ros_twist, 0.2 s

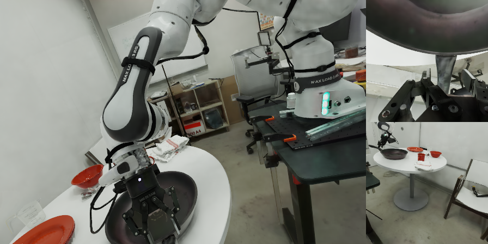R 539 384 84, -26 47 -84, -88 -48 1, 59. Camera 351 672 445, 19 -93 -31, -95 -10 -30

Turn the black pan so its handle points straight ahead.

twist: {linear: {x: -0.006, y: 0.017, z: -0.026}, angular: {x: 0.00, y: 0.01, z: 0.01}}
gripper: {position: 0.058}
